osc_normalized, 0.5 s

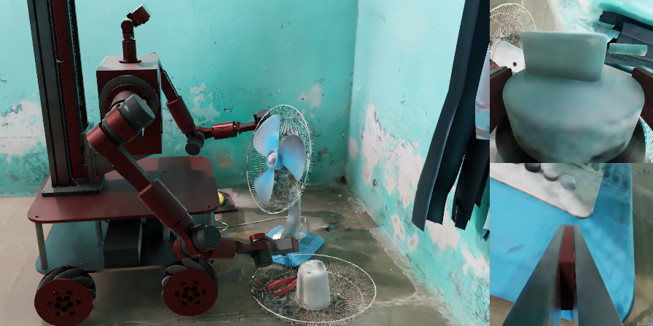R 524 -36 44, 47 66 -59, 88 -36 30, 0. L 609 132 348, 26 -95 -16, 35 -6 93, 77. Camera 133 -1769 1051, 13 93 -34, 99 -14 0

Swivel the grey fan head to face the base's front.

[-0.003, 0.003, -0.001, 0.000, 0.000, 0.000, 1.00, 0.028, 0.008, -0.038, 0.056, 0.027, 0.021, -1.00]
